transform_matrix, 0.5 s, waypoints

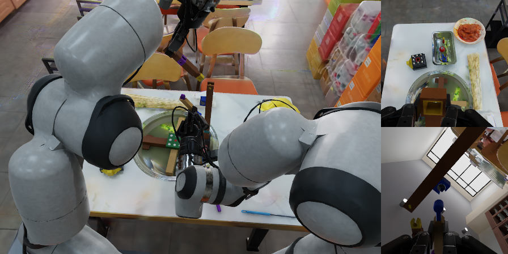R 470 38 315, 98 4 20, 10 75 -65, 16. L 555 115 502, 4 50 -87, 100 -8 0, 37. Camera -120 -2 952, 63 5 -78, 8 -100 0
right matrix: 0.174 0.102 0.979 0.470 -0.655 0.755 0.037 0.038 -0.736 -0.648 0.198 0.315; gripper: 0.016
left matrix: 0.064 0.997 0.042 0.555 0.864 -0.076 0.498 0.115 0.500 0.004 -0.866 0.502; gripper: 0.037

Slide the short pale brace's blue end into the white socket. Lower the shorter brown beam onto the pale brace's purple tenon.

right matrix: 0.200 0.032 0.979 0.488 -0.707 0.697 0.121 0.036 -0.679 -0.716 0.162 0.312; gripper: 0.000
left gripper: 0.000
